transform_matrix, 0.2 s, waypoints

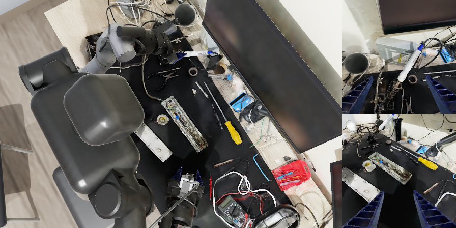R 213 -220 156, 60 62 -50, 72 -70 -1, 58. L 437 212 212, 80 -14 -58, -15 -99 4, 103. Camera 92 -287 1471, 13 21 -97, 85 -52 0
right matrix: 0.350 0.716 0.604 0.213 0.351 -0.698 0.624 -0.220 0.869 -0.007 -0.496 0.156; gripper: 0.058
left matrix: 0.581 -0.153 0.800 0.437 -0.061 -0.988 -0.145 0.212 0.812 0.035 -0.583 0.212; gripper: 0.103

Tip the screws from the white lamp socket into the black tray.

right matrix: 0.353 0.712 0.607 0.215 0.351 -0.702 0.619 -0.229 0.867 -0.005 -0.498 0.157; gripper: 0.059
